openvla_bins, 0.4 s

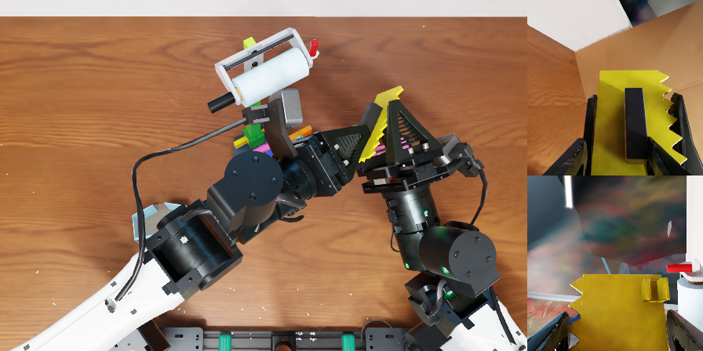R 150 -75 555, -30 -95 -3, -28 6 96, 56. L 113 -50 555, 78 -54 32, 35 -5 -94, 33. Camera 909, 0 -33 -94

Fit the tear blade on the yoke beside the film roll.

128 128 128 128 128 128 42 128 128 128 128 128 128 92
